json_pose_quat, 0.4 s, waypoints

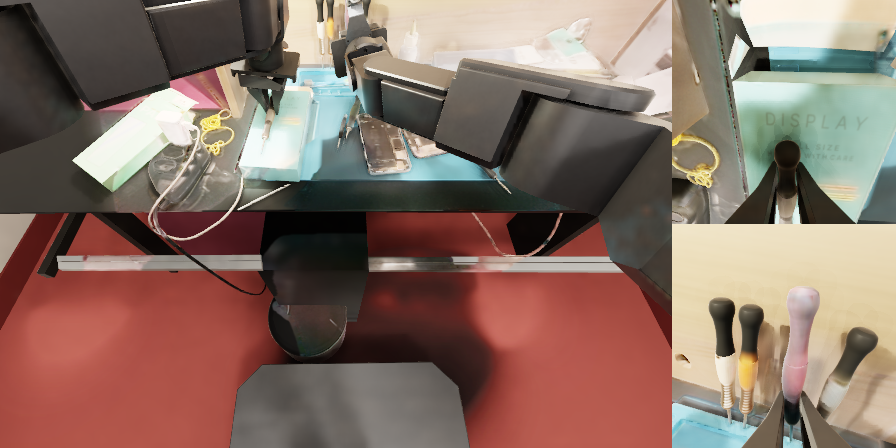R 848 -9 88, 97 16 -16, 19 -97 15, 11. L 686 141 48, -1 8 -100, -7 -99 -8, 14. Base. Camera 219 26 419, 50 0 -86, -1 -100 -1
{"right": {"position": [0.848, -0.009, 0.088], "rotation": [0.005, -0.751, -0.119, -0.649], "gripper": 0.011}, "left": {"position": [0.686, 0.141, 0.048], "rotation": [0.040, -0.998, 0.037, 0.007], "gripper": 0.014}, "base": [0.000, 0.000, 0.000]}

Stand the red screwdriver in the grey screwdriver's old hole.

{"right": {"position": [0.853, -0.009, 0.085], "rotation": [0.004, -0.749, -0.119, -0.651], "gripper": 0.000}, "left": {"position": [0.688, 0.144, 0.051], "rotation": [0.060, -0.997, 0.043, 0.002], "gripper": 0.029}}
